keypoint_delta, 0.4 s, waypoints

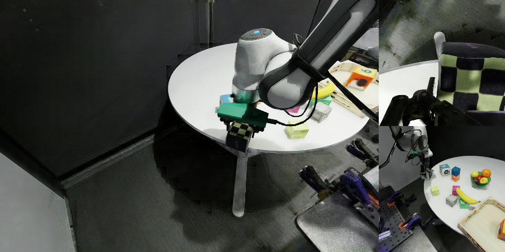R 144 510 453, 0 100 -1, -90 0 43, 88. Camera 564, -6 71 70, 100 8 0

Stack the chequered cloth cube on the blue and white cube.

R499500500465500518536500484
